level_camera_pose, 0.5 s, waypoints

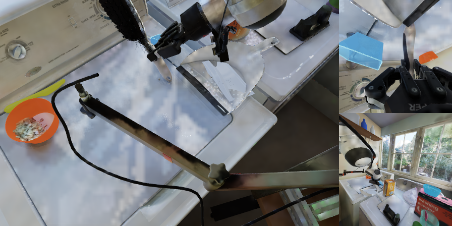R -42 447 410, -78 61 -14, -7 -30 -95, 23. Camera 533, 0 89 46, 100 0 0
R489612352422561486493470405023

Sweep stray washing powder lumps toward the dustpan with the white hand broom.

R489612347422561487493471405000
